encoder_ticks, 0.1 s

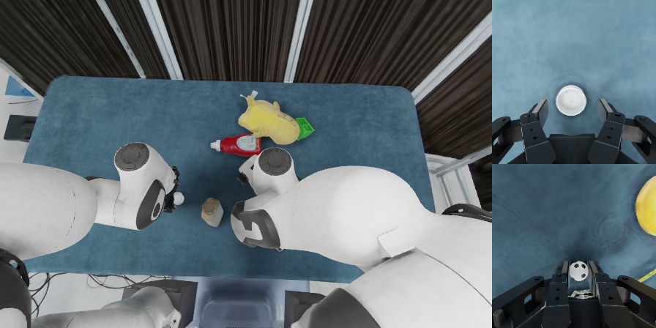R joints 29 11 -1 -155 2 166 -68, 357 -65 25, -1 0 -100, 75 -66 -1, 21. L joints 9 1 -13 -166 1 167 -139, 342 224 45, 0 0 -100, 100 -3 0, 60. Camera 154 -30 863, 36 4 -93, 8 -100 -1
2377,2174,2034,285,2068,3934,1278,21,2156,2055,1895,156,2059,3948,470,60

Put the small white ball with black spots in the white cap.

2379,2107,2033,281,2058,3871,1289,0,2171,1913,1906,139,1977,3826,577,60
